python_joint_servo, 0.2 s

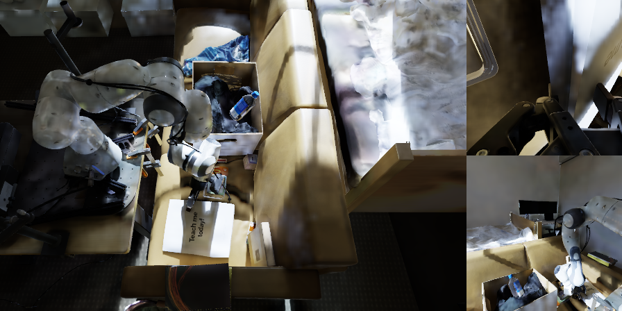R joints 5 67 -7 -118 -57 147 -103, 318 -119 -257, -34 -57 -75, -17 -75 64, 41. Camera 508 -536 1063, 1 46 -89, 100 -2 0
arm.servo_j([0.086, 1.172, -0.126, -2.066, -0.997, 2.564, -1.794])
arm.gripper.move(0.041)

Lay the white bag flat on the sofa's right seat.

arm.servo_j([0.072, 1.131, -0.114, -2.096, -0.988, 2.593, -1.814])
